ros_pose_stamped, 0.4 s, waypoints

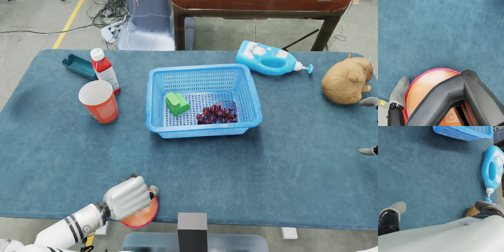R 344 -405 186, 51 35 -79, 85 -5 52, 103, tips -1 64 145, -9 156 155, -15 77 85, -31 80 76, -49 80 72. L 231 182 19, 39 14 -91, 33 -94 0, 93, tips 7 66 141, 20 151 142, 24 82 99, 35 81 75, 51 81 66. Camera -1 1 703, 56 3 -83, 2 -100 -3
right_pose: {position: {x: 0.3436, y: -0.4049, z: 0.1863}, orientation: {x: 0.652, y: 0.685, z: 0.320, w: 0.065}}
right_gripper: {position: 0.1030}
right_thumb: {thumb_x: -0.0009, thumb_y: 0.0636, thumb_z: 0.1452}
right_index: {index_x: -0.0090, index_y: 0.1561, index_z: 0.1548}
right_middle: {middle_x: -0.0147, middle_y: 0.0766, middle_z: 0.0855}
right_ring: {ring_x: -0.0308, ring_y: 0.0804, ring_z: 0.0759}
right_little: {little_x: -0.0486, little_y: 0.0800, little_z: 0.0716}
left_pose: {position: {x: 0.2307, y: 0.1818, z: 0.0185}, orientation: {x: -0.964, y: -0.164, z: -0.206, w: 0.036}}
left_gripper: {position: 0.0933}
left_thumb: {thumb_x: 0.0071, thumb_y: 0.0660, thumb_z: 0.1407}
left_index: {index_x: 0.0203, index_y: 0.1514, index_z: 0.1415}
left_middle: {middle_x: 0.0237, middle_y: 0.0824, middle_z: 0.0985}
left_ring: {ring_x: 0.0346, ring_y: 0.0810, ring_z: 0.0745}
left_little: {little_x: 0.0508, little_y: 0.0809, little_z: 0.0658}

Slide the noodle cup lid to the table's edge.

left_pose: {position: {x: 0.2171, y: 0.1816, z: 0.0192}, orientation: {x: -0.964, y: -0.165, z: -0.205, w: 0.035}}
left_gripper: {position: 0.0908}
left_thumb: {thumb_x: 0.0071, thumb_y: 0.0659, thumb_z: 0.1407}
left_index: {index_x: 0.0202, index_y: 0.1515, index_z: 0.1415}
